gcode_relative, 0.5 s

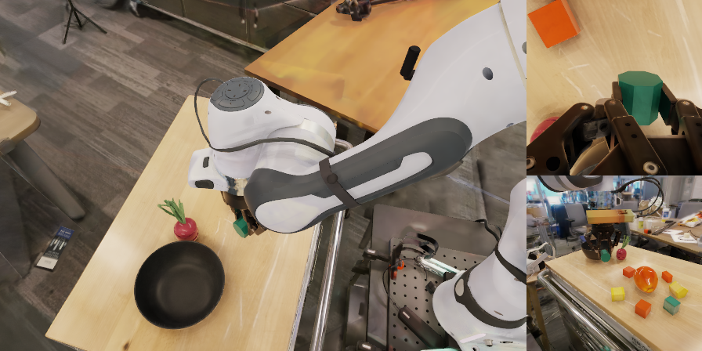R 507 6 79, 1 0 -100, -86 52 -1, 37. Camera 384 329 722, 15 -57 -81, -97 -26 0

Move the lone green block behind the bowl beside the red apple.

G91 G1 X32.0 Y-48.3 Z1.2 A0.1 B0.0 C-9.0 S0.0
